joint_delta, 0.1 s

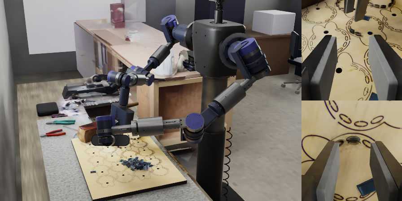R joints 154 -106 -112 -44 10 99 24, 516 48 69, 15 1 -99, 32 -95 4, 22. L joints 31 67 -46 -37 -114 88 96, 573 192 135, -31 -84 -44, -94 35 0, 22. Camera 926 1683 889, -32 -88 -34, -94 34 0

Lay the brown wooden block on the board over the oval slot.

R500500500500500500500503 L498501500507500501505499
